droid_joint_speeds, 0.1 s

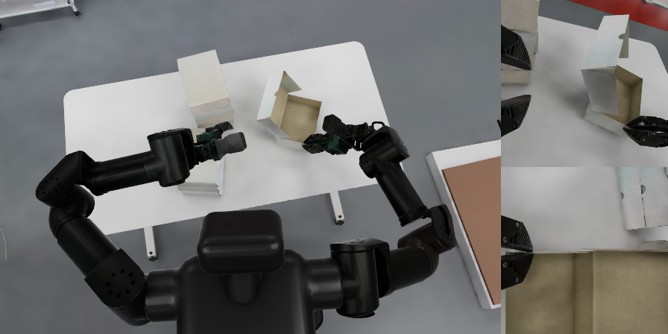R joints -17 -52 24 -97 -14 24 59, 458 -232 68, 21 65 -73, 95 -32 -1, 2. L joints -75 44 -78 -130 52 70 4, 465 17 197, 51 -41 -76, -86 -18 -48, 34. Camera 4 -26 1320, 30 -1 -95, -7 -100 -1

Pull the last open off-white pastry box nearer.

[-0.30, 0.08, 0.28, 0.51, 0.20, -0.80, 0.56, 1.00, 0.00, 0.00, 0.00, 0.00, 0.00, 0.00, 0.00, 0.65]
